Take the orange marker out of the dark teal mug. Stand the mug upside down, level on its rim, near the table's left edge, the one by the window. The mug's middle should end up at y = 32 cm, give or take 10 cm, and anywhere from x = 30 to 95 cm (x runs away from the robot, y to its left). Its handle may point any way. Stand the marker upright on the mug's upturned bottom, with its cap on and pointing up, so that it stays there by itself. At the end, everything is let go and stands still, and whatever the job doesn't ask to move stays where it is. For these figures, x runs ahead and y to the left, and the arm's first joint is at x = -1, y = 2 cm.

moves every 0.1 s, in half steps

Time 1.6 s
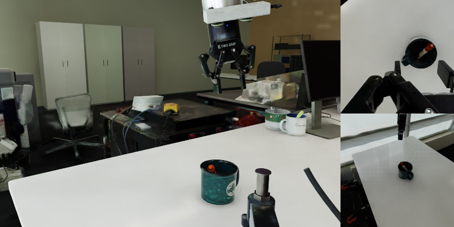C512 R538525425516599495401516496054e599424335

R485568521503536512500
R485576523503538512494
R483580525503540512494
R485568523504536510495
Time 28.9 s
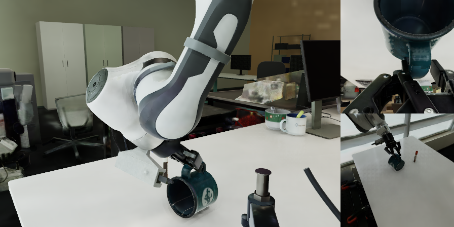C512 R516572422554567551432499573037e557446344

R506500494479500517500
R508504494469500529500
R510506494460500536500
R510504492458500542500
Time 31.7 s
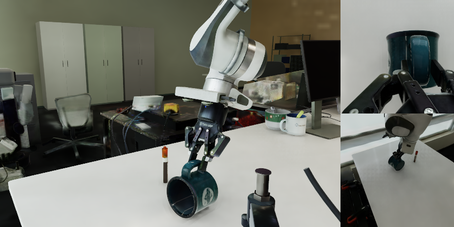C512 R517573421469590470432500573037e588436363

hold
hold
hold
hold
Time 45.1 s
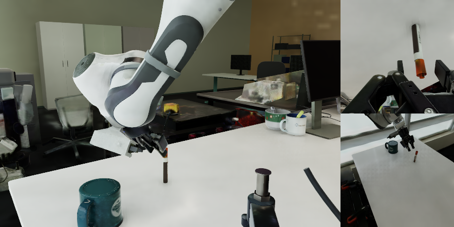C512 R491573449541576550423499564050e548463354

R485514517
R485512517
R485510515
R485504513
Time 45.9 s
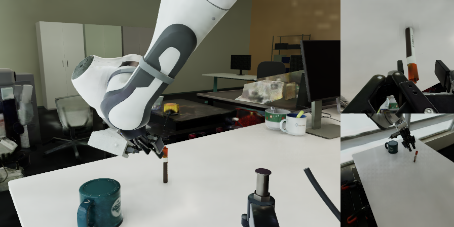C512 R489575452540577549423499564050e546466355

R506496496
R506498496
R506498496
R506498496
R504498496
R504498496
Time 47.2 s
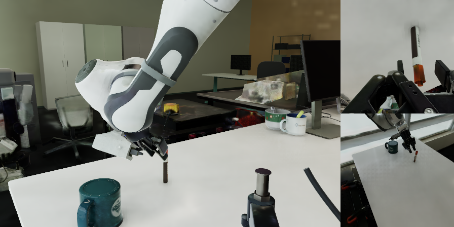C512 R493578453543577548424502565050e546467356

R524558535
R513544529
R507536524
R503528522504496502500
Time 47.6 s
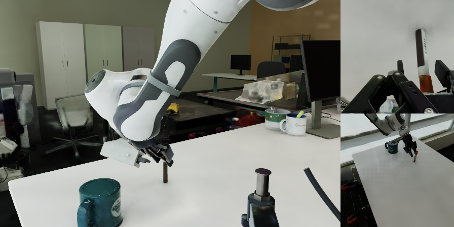C512 R496583456543577547424502566050e546470359

R501526522504496502500
R501526522504496502500
R497522522504496504500
R497522522504496504500
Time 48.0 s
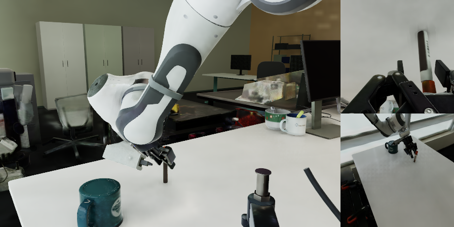C512 R498586457543577547425503566050e546471359

R497522524504496504500
R499522524504496504500
R497520522504496502500
R495516520506496502500
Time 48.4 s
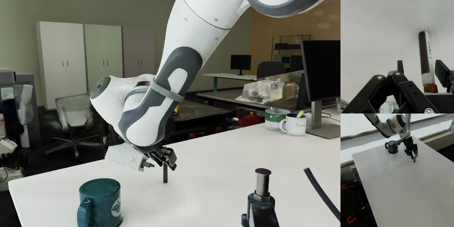C512 R499587458543577547425503566050e546471360

R491512518506494502500
R489510517506494504500
R489508517506494504500
R491508516506496502500
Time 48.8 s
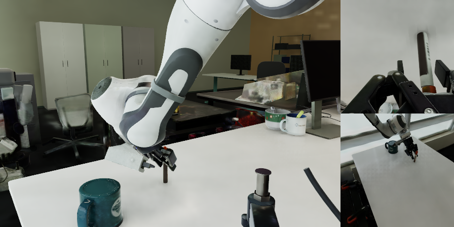C512 R498588459542577547424502565050e546472360

R493508514
R496506508
R496504506
R496500504
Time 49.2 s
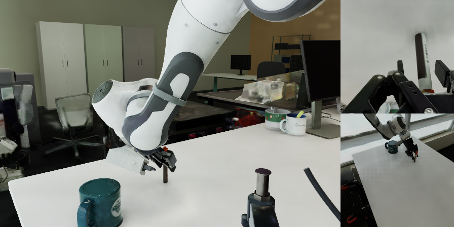C512 R498589460542577549423501564050e546473360

R496498504
R496496502
hold
hold
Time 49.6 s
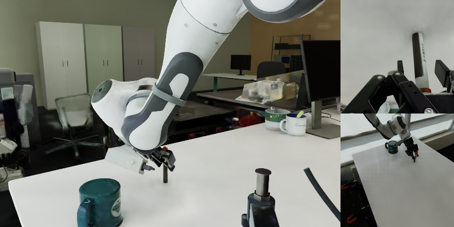C512 R497589460541576550423500564050e546473360

hold
hold
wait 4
R502500498498500500460
R502500498498500500460
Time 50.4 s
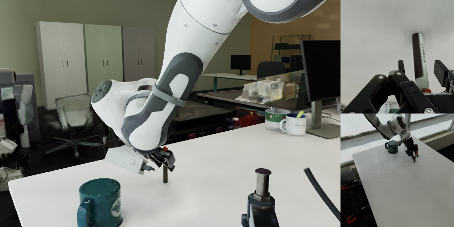C512 R497589460541576550423500564043e546473360

R502500498498500500460
R502500498498500500462
R502500498498500500471
R502500498498500500480
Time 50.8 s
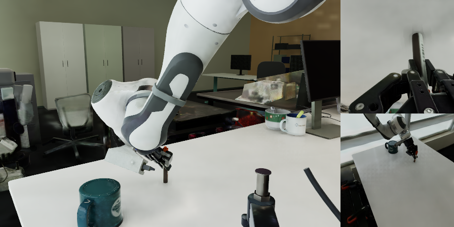C512 R497589460541576550423500564017e546473361

R502500498498500500482
R502500498498500500482
R502500498498500500482
hold
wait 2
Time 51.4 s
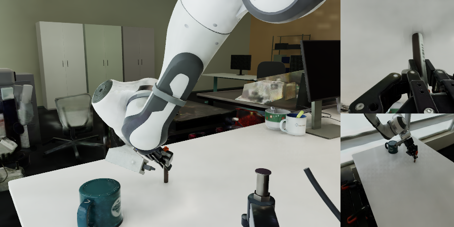C512 R498589461541576549423500564017e546473361

hold
R496476492
R492452490500498500490
R487408481500494500490
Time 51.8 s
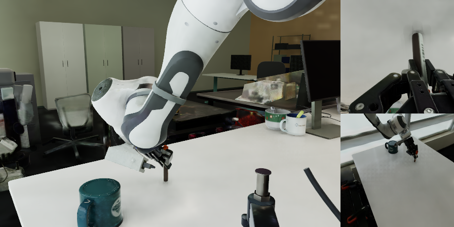C512 R497586461541576550423500563017e546471360

R483372471500492500490
R472354449500488500490
R469352428498486500490
R466382414498484500490
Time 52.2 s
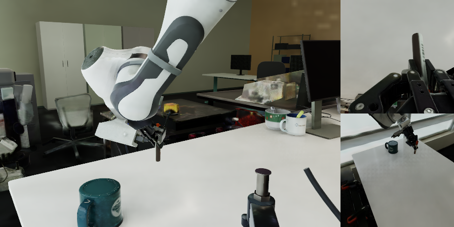C512 R490567457538577552420500559017e549462355

R466414408498484498490
R466440410500484498490
R481466435502488498490
R479476439502488498490
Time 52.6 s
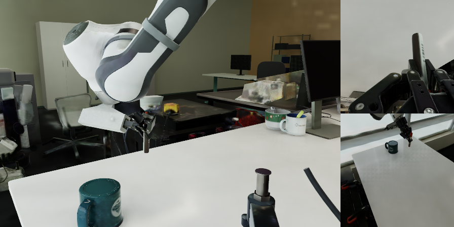C512 R483558445534578553416500554017e551455349

R475480439504486498490
R465480430504486498490
R473480441504488498490
R469482436504488498490
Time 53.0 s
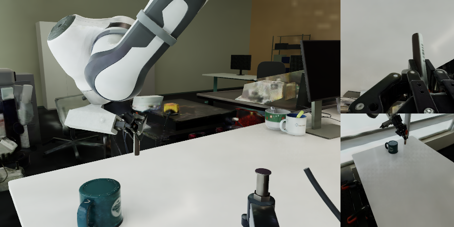C512 R477556436531578554413501548017e551453346

R465484434506488498490
R459486428506486498490
R471488443506490500490
R469488440506490500490
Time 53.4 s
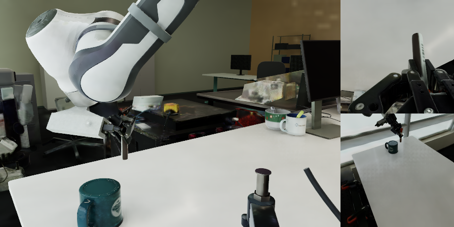C512 R470556426528578556410502543017e550453342

R465488440506490500490
R457488432506488500490
R466488448506492502490
R464498448508492502490
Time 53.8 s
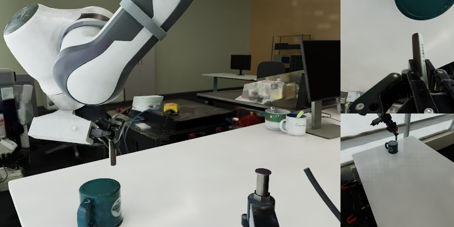C512 R464556416525578557407502537017e550452339

R466508456508494502490
R470510464508494502490
R473524473508496502490
R477532483508498502490
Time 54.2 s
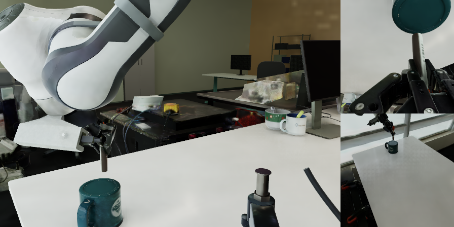C512 R461557409523579558406502534017e549453337

R480534491508500502490
R482534497508500502490
R480528501508500502490
R480524503508500504490
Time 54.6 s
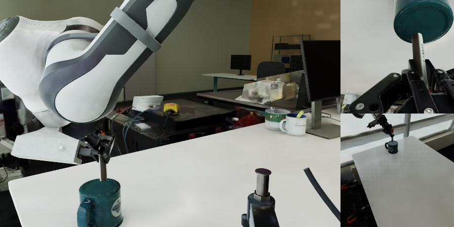C512 R460562407524578558406503534017e547455337

R480516505508500504490
R480516505508500504490
R480518503508498504490
R480516503508498504490
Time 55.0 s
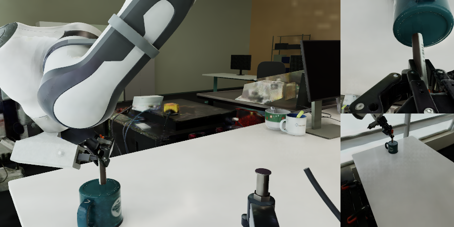C512 R460564407524578558406504534017e546456337

R480516503508498506490
R480516503508500506490
R480512505508500506490
R480508505508498506490
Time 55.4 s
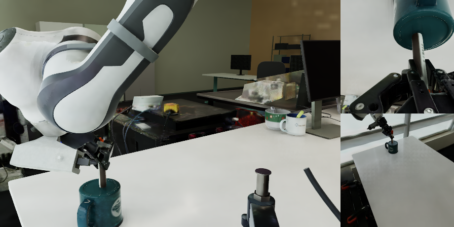C512 R460565407524578558406504535017e546457337

R480506505508498506490
R480504505508498506490
R482504505508498506490
R484506505506498504490
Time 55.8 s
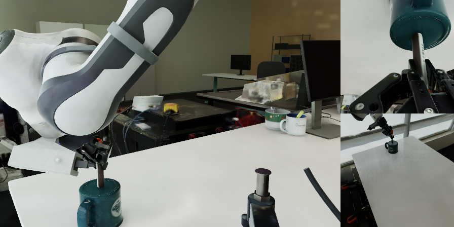C512 R459566407523577560406501534017e545457336

R490506504
R494502504
R498502504
hold
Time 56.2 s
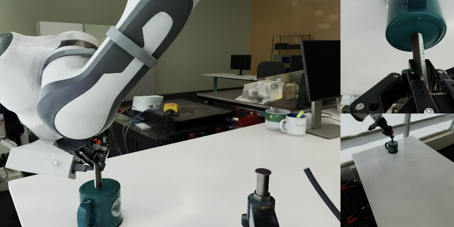C512 R457566407522576561406500534017e545458336

hold
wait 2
R502502502500500500530
R502502500500500500530
R502502500500500500530
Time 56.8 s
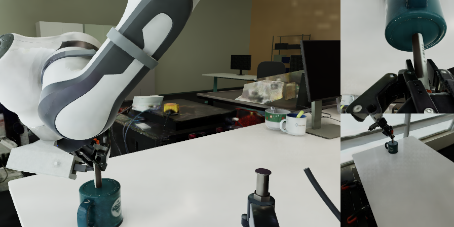C512 R457566408522576561406500534029e545458336

R502498498500500500522
R500496498500500500514
R500494496500500500506
R500494498
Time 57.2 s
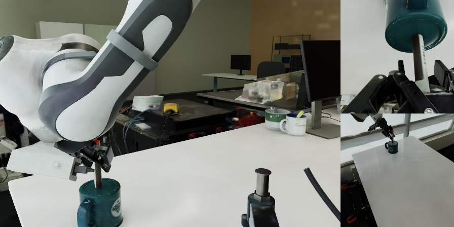C512 R457567408522576561406500533048e544459336

R500494498
R502494498
R502494500
R504496498
R504496498
R504496498
R499472480
R492448464
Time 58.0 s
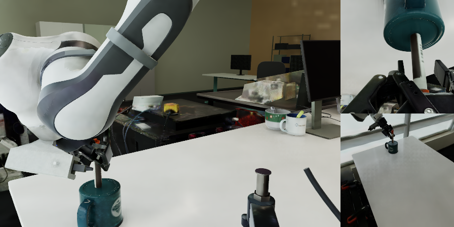C512 R457565407521576561406499533048e545458336

R487418443
R484398427
R486406427
R489422433494502498500
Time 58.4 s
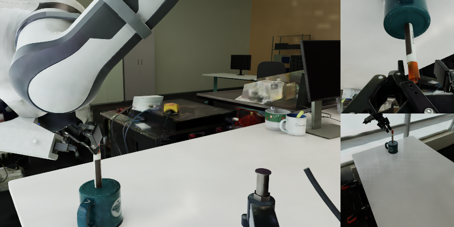C512 R453551399520575563406497533048e547454332

R498456458492502496500
R503484478492502496500
R506502492492500494500
R506510496494500494500
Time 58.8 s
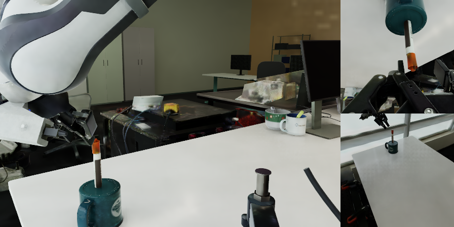C512 R452546395520575563406497534048e549452330

R506512494494500494500
R506512494494500496500
R502510496494500496500
R500508498
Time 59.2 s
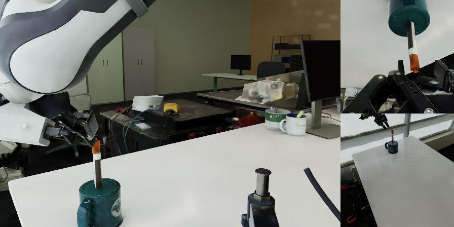C512 R453547395522576561406500534048e549452331

R498506498
R496504500
R494502500
R496500500
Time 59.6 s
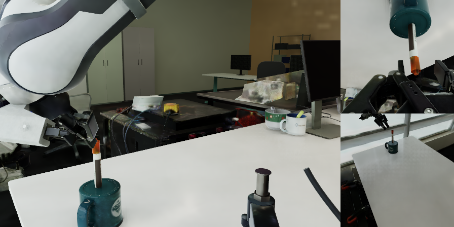C512 R453547395522577560406501534048e548452331

hold
hold
hold
hold
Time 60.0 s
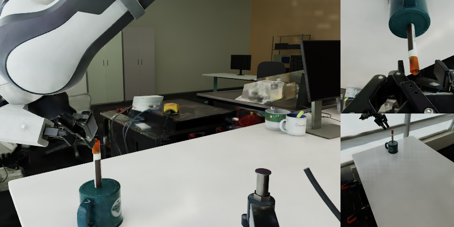C512 R453547395522577560406500534048e548452331

hold
hold
hold
hold
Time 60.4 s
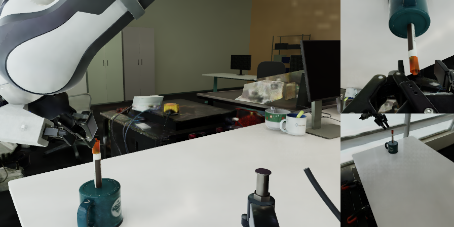C512 R453547395522577560406500534048e548452331

hold
hold
hold
hold
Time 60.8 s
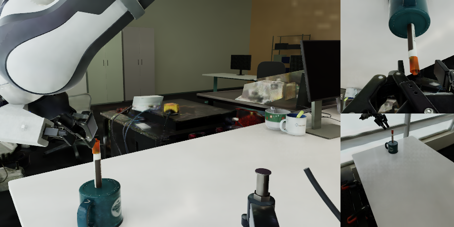C512 R453547395522577560406500534048e548452331

hold
hold
hold
hold
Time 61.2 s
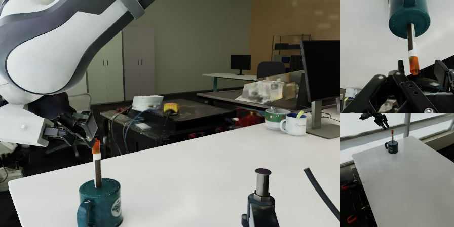C512 R453547395522577560406500534048e548452331

done
